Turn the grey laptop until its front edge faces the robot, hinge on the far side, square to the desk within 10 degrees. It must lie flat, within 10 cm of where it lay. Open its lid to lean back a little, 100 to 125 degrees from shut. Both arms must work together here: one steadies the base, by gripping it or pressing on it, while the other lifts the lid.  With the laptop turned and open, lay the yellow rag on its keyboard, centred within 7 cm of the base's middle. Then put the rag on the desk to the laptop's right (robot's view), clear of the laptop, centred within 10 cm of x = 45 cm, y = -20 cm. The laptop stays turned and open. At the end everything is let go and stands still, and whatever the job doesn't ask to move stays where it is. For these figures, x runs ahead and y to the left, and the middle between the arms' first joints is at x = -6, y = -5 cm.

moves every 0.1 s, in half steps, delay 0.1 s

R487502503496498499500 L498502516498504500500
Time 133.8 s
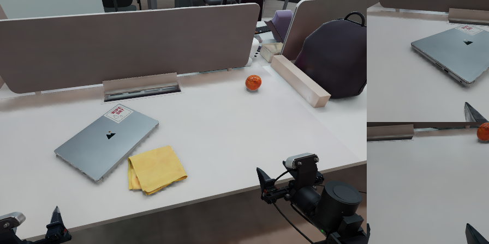C543 R556622335469524592595507531089 L409621301473521594595493529089

R476504506493498496500 L494502531497510497500
R453498515489498493500 L492494564495522497500
R436490523486500490500 L491484593495532497500
R422490530484500490500 L487474614499538498500
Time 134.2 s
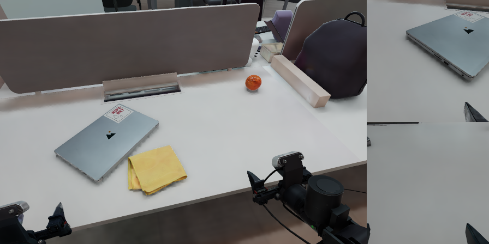C543 R548626335466536587594504535089 L407625308480532593597490524089

R415490532482500491500 L486476620499542498500
R409494533478498490500 L486484618495542497500
R405498532476498490500 L489494615491542496500
R406504528474498489500 L490502613487542495500
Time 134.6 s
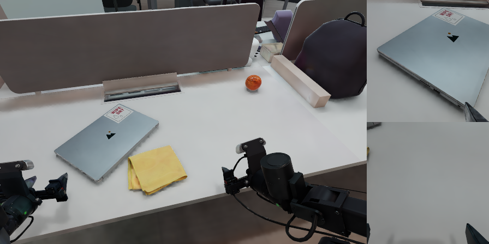C543 R530627340467553578592501539089 L403624332505538592599486501089

R409510524472498487500 L489508609484542492500
R409512524471496484500 L489510607484542492500
R410514522471496484500 L492512603482542491500
R409516518469494484500 L493512601482542491500
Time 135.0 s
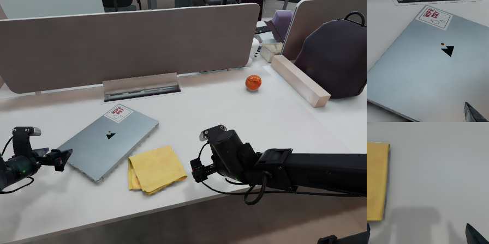C543 R511628346470569565591500542089 L398625355529546584595480478089

R409516516469494484500 L495510600482542489500
R420514513471494484500 L498510588482538489500
R432514509474494487500 L501510579482536489500
R456510503482496489500 L506506551486528490500
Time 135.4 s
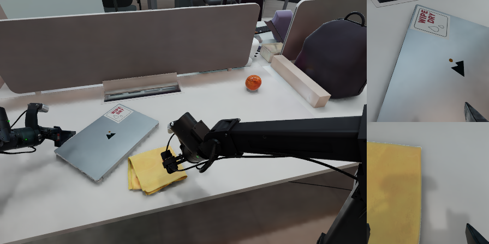C543 R493631351474583550588499547089 L394627377549552570587473459089

R473506499487498493500 L511506521490520491500
R490500498493500496500 L511496505496512493500
R497498497 L513492499499506496500
L511490497
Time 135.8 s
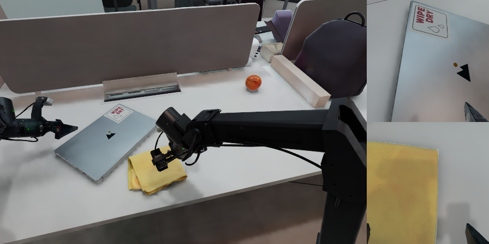C543 R488632351477587543588499548089 L394629383557555562582467453089

L509490498
L507490498
L509490498
L507490498
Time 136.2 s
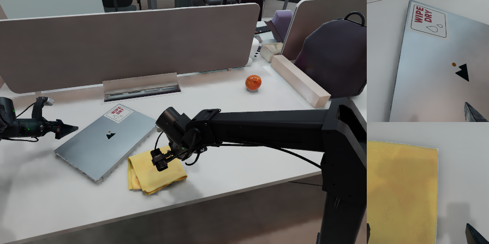C543 R488632351477587543588499548089 L394629382557555561582467453089

L504492499
L502492499
L502494500
L500494500
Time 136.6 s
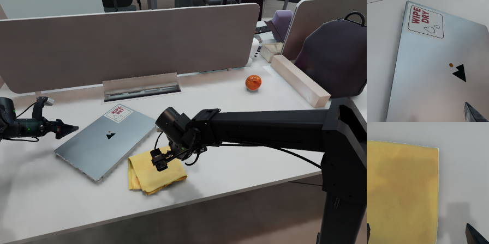C543 R488632351477587543588499548089 L395628382558554561581466452089

hold
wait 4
R496516507500502500500 L503512503
R490530514500504500500 L507526506
R487546519500506500500 L510542511
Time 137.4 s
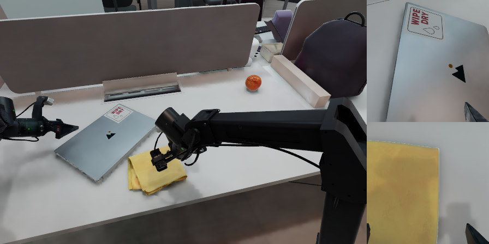C543 R487634351477588543588499548089 L395629382558553561581467452089

R486546521502508500500 L509548513
R488536522504506501500 L508550510
R494530517 L503550505
R495526511 L499546504
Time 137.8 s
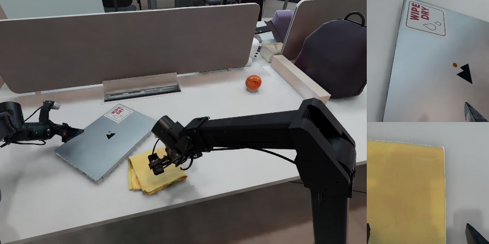C543 R485642354479588543589499545089 L397634384559553561581467451089

R500526508 L499542504
R502522507 L500538502
R502518507 L500534502
R503522505 L498532500
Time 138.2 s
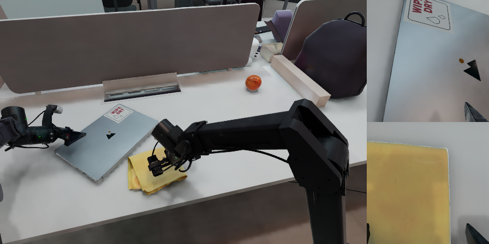C543 R484645355478587544589500545089 L397638384559552561581467451089

R506526501 L498532500
R509530498 L498532500
R513532497497502495500 L498530500
R513530497496502493500 L498526500
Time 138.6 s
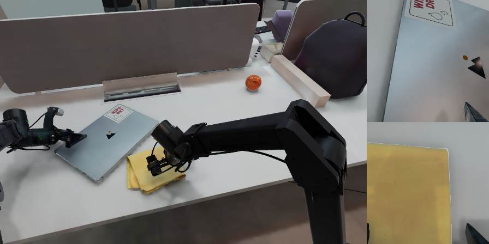C543 R483646356476586546590502545089 L397641384559552561581467451089

R516526496496500493500 L498522500
R516526494496500491500 L498520500
R517526492496500491500 L498520500
R518524492496500491500 L498520500
R518524492496500491500 L498520500
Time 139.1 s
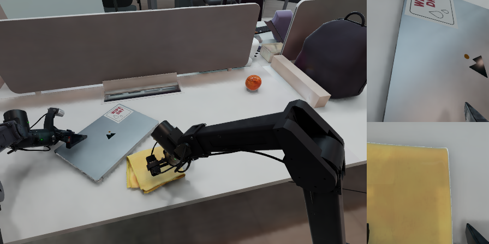C543 R482646356475585546590502544089 L397642384559552561581467451089

R517522492496500491500 L498514500
R517522492496500491500 L500508500
R518524494496500491500 L500504500
R518522494496500491460
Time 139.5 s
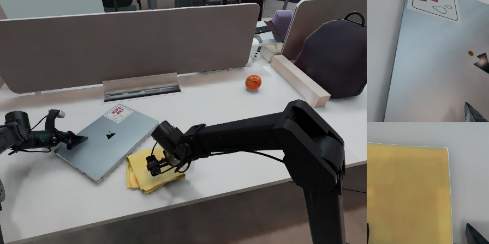C543 R482646356475585546590502544089 L397643384558553561581467452089

R517522492496500491460
R522524493496502491460
R520526487492500492460
R511526482491496494460
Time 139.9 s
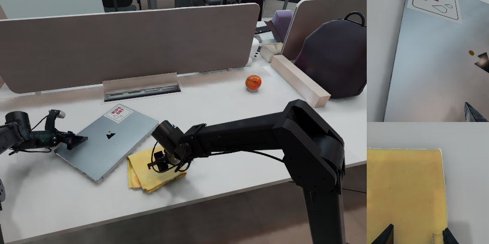C543 R483646358477584549591500542042 L397644384558553561581467452089

R511526480489496493461
R505524479489496495479
R502522478489494495490
R502520478490494498490
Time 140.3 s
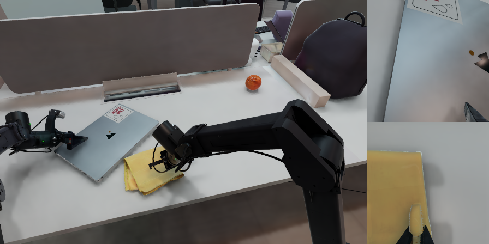C543 R485646358479585549591499541011 L397644384558553561581467452089

R502520478490494498491
R502520478490494498491
R502518478490494498491
R502520478490496498491
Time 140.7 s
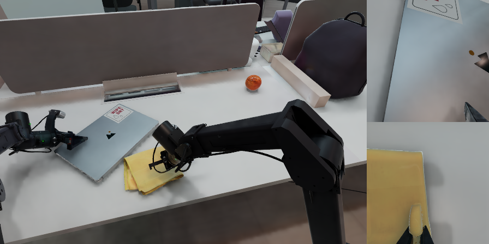C543 R485647358479585549591498542010 L397644384558553561581467452089

R502520478490496498491
R501518480490494498491
R501518480490494498491
R501518480490496498491
R502520478490496498491
R515504481490496498491 L513500491498502501500
R531490485490494498491 L527500482495502503500
R563468497490496498491 L541498469489502501500
R586448518 L551498461485500500500
R600450536 L553498456484500500500
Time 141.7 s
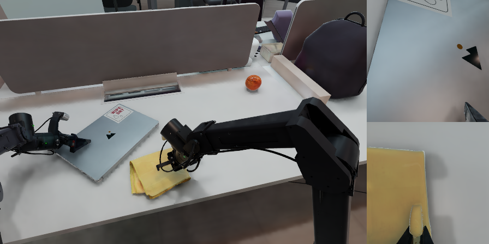C543 R493645356480588542590500544010 L401644381557556559582468452089

R603464541507502504491 L565494448479502493500
R607480542506502501491 L577494441478502490500
R604480545507500504491 L586494437478500488500
R602480547509500506491 L590494432478496490500
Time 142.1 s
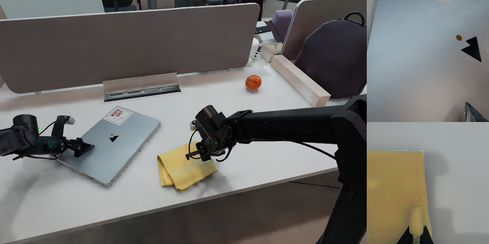C543 R515642361482589541591499541010 L407644373551564557585468459089

R604480547509500504491 L590494430477494492500
R603480549509500504491 L592494431477492492500
R605480548510498502491 L591494435478490490500
R606480546510498502491 L591494436480488491500
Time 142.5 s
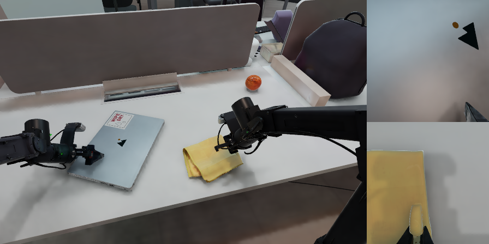C543 R538641368482589541593501538010 L418644362544573553590466471089

R608480546510498502491 L592494437480488489500
R608482546508498502491 L595492442482488489500
R608482546508498500491 L594492446485486488500
R608486544508498500491 L598492449486484488500
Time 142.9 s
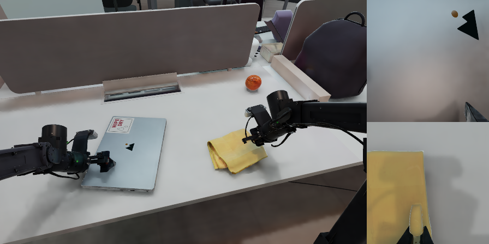C543 R560640375483589543593501536010 L430644352536579550593466487089

R608486544506498500491 L596490454489484487500
R608488544506498500491 L599490459491484487500
R605490541506498500491 L598488463493482488500
R587496532506498500491 L602488466495484486500
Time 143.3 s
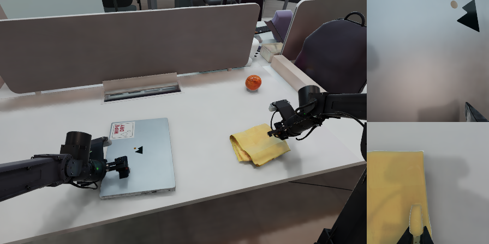C543 R582640382483589543594501534010 L443644344527582550594467503089

R571498529506496500491 L601486468497486487500
R561502526506496500491 L602486474501490488500
R560504526506496500491 L601486476503494488500
R560506524506498500491 L602486481505494487500
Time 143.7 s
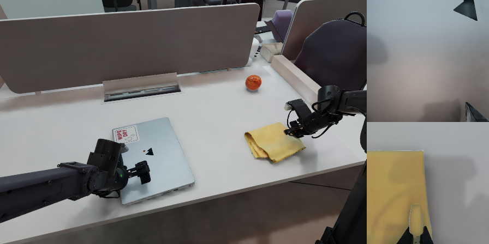C543 R596643385483589543594502534010 L457645338520583551594468515089

R558508525508498500491 L605486484505494487500
R540502521506498500514 L606484490505494487500
R525496515507498498500 L605484494507492487500
R512490511505498497520 L608484497507492487500
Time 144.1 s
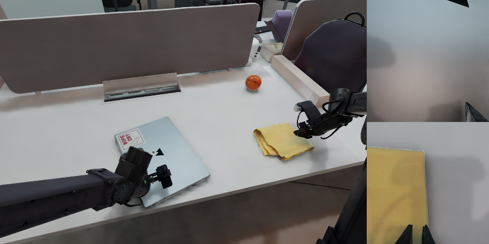C543 R605646388482588544594503534017 L471645335515582555593469522089

R506492510505498497511 L610484499509492488500
R504484509504498499516 L610484505509490488500
R504476507504498499511 L607484509511488490500
R502442507504500499517 L606482515511486490500
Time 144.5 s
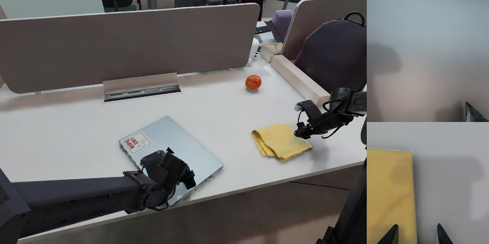C543 R606645388482588543594502535039 L486645335508580560591470529089

R502412509507500498512 L604482520513484491500
R472398505508508502518 L600482530513484491500
R439408497507518506512 L596482535513482491500
R404442488503528511511 L590482542512482493500
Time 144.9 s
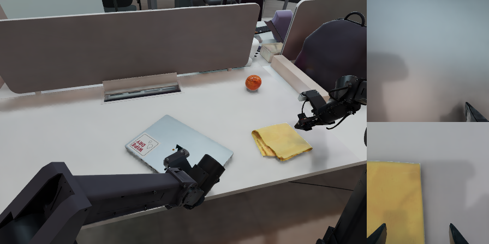C543 R603633388482588545595503532061 L501645338498576564588470538089

R392470485505536514506 L586482545512480495500
R391484489506540516508 L575482544510482494500
R394480496509542515505 L565484544510482494500
R393478497511542515507 L555482543507484496500
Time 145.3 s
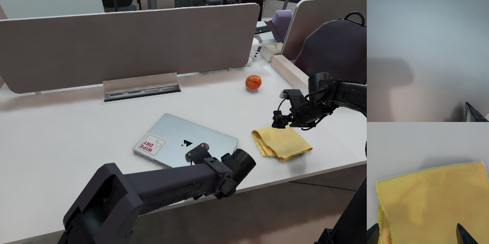C543 R580630382483587546598512514073 L515645346490574567583470546089

R393478497511542515505 L547484541507486496500
R393478497510544517508 L521480507500492498500
R393478497510544517505 L496478476496498499500
R400478497511542515507 L475452459496502501500
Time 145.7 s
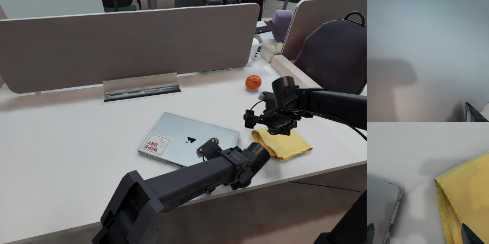C543 R557629379486586550597521491082 L521644350486574566580469552089

R408478497511540515500 L459428457495502503500
R437478503509532513500 L432414468503504505491
R461480509510524509500 L407422474506510510491
R486482515509516504500 L390442486511518515478
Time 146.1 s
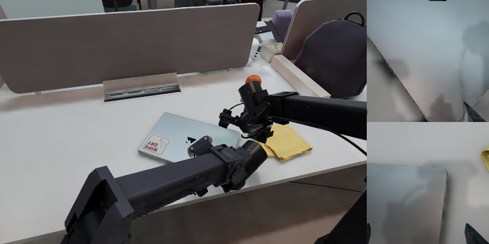C543 R540629375490585552592528474087 L512633341486576564582473550083

R496482516510508502500 L381458496514526518482
R502480517510504502500 L381468498513530520475
R502482517508504500500 L385468499513530520483
R502482517508504500500 L386466500515530520476
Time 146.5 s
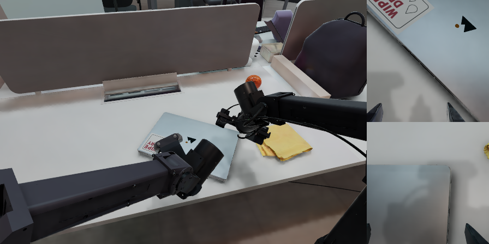C543 R538629375491584553591529470087 L488627338489572569591480536054

R502482515508502500500 L385468499515530522483
R501486511506502501500 L385470497513532522475
R500490508 L385472497513532522483
R501492504 L393474497513530522481
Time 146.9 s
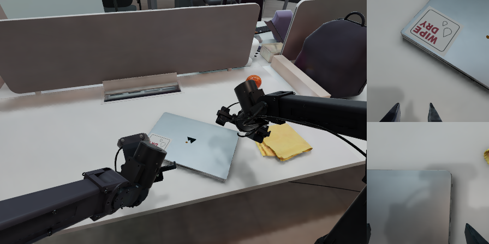C543 R538627377491583555591529470087 L464623336494566575598489517023

R501494502 L402476498513530522488
R502496500 L430480499511524515487
L457484499508516510493
L485490502504510507500
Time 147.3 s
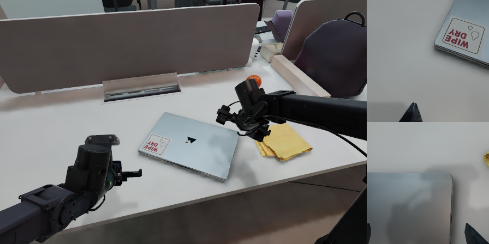C543 R539627377491583556591530470087 L447620335499562579600498502000

L495492503503504505500
L499494504
L497494503
L497494503
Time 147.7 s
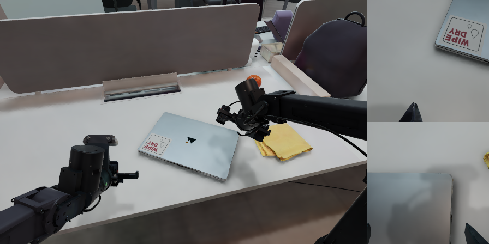C543 R539627377491583556591530470087 L446620335501561579600500499000

L497494503
L500494502
L500496502
L498496501
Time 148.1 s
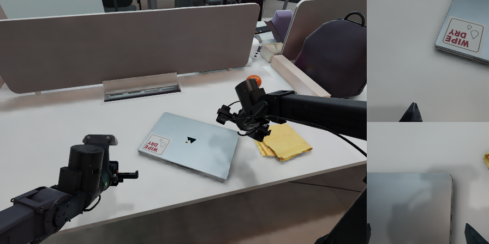C543 R539626377491583556591530470087 L446620335501561579600500499000

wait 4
R497520503500496500500 L494500490
R496538507500492500500 L489500479
R494562509500488500500 L487504472
R491576510498486500500 L489508472
R487570509500490502500 L494510482
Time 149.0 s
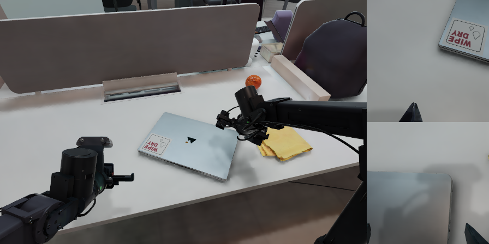C543 R539634378490583555592530473087 L444618332500559581600500500000

R488558507501494502500 L501510490
R472532511501494502500 L501510494
R459514514501492502500 L501508494
R444500519504488507500 L501508494
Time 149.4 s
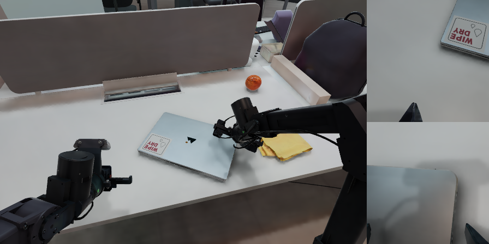C543 R536643380488583555592530476087 L443618331500559580600501500000

R437498519503486511500 L501508494
R420494521506480518500 L501506496
R399488524508472525500 L502504499
R375482528507466529500
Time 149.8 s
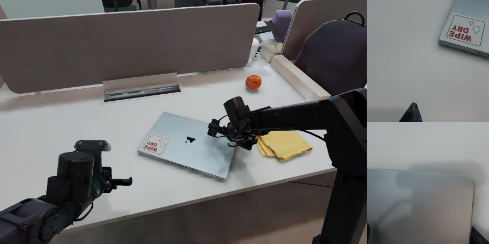C543 R533645383490583555594527477089 L443619330500560580600500499000

R359478528507462529500
R379478512505468528500
R386480510504470524500
R386482516506470518500
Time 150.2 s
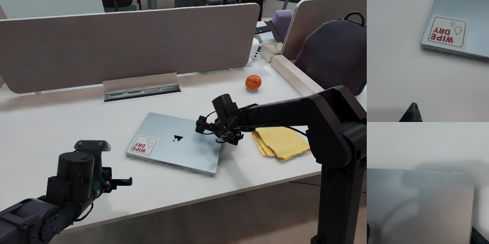C543 R521645388480581556594532487089 L443619330500560580600500499000

R393482514506472516500
R385482508506468518500
R378482508504468517500
R381482505504468517500
